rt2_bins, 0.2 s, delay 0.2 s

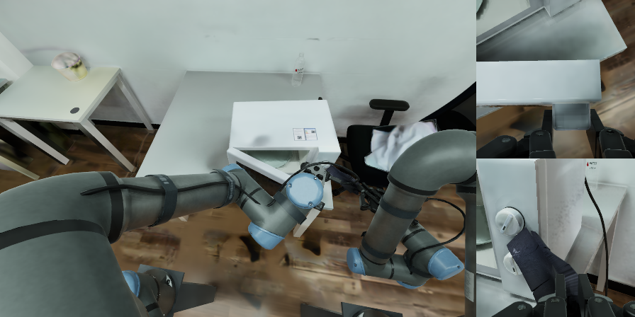R 461 -356 185, 86 41 -31, 43 -90 1, 12. L 367 -125 229, 34 -15 -93, -41 -91 0, 28. Camera 68 3 919, 53 15 -83, 16 -98 -8

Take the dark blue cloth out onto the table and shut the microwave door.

0 128 128 128 128 128 128 254 136 124 128 128 129 135 255
